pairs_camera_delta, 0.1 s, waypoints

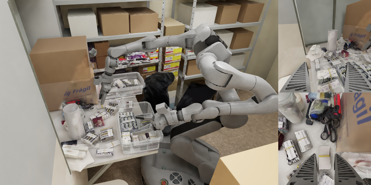R -294 62 1435, -32 81 49, -36 -58 73, 58. L -19 182 1033, -93 24 29, 11 -56 82, 119. Camera 932, 0 -83 -56

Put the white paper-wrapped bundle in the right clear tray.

R: position x=+0 y=+2 z=+2 rotation rx=+0.1 ry=+0.0 rz=+0.2 grip=+1 | L: grip=-1
